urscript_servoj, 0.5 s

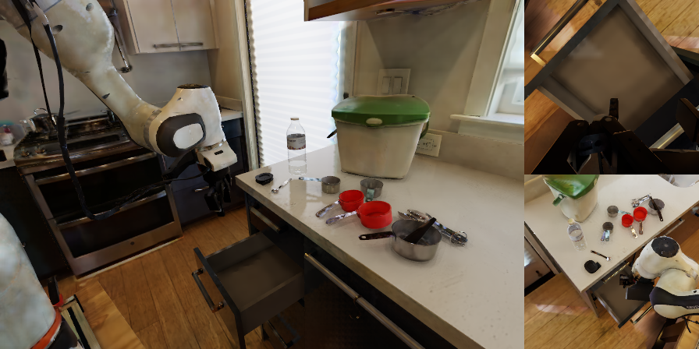R joints 7 -4 2 -151 8 156 60, 459 76 5, 13 8 -99, 84 51 15, 58. Camera 85 -458 386, 65 64 -41, 67 -73 -8
servoj([0.1150, -0.0739, 0.0407, -2.6320, 0.1431, 2.7215, 1.0479])
rq_move(85)

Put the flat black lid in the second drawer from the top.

servoj([0.1093, 0.1971, 0.0158, -2.0037, 0.0377, 2.2510, 0.5143])
rq_move(22)
